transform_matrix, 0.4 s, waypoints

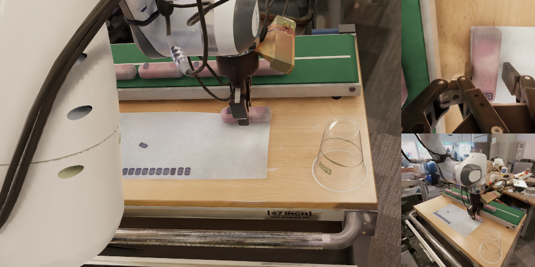R 554 -66 23, -1 1 -100, -100 -2 1, 41. Camera -120 -195 697, 66 22 -72, 15 -98 -16
matrix: 0.017 -1.000 -0.006 0.554 -1.000 -0.017 0.006 -0.066 -0.006 0.005 -1.000 0.023; gripper: 0.041

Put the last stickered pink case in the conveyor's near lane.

matrix: 0.013 -1.000 0.002 0.555 -1.000 -0.013 0.010 -0.066 -0.010 -0.002 -1.000 0.022; gripper: 0.000
